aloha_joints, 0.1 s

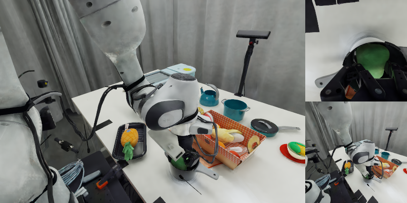R joints -10 7 2 -155 1 163 -6, 403 -59 58, 0 1 -100, 5 100 1, 47. Camera 111 -339 557, 48 72 -50, 80 -59 -9
[-0.176, 0.128, 0.032, -2.697, 0.023, 2.844, -0.110, 0.53]

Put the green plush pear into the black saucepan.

[-0.172, 0.138, 0.027, -2.689, 0.006, 2.842, -0.103, 0.08]
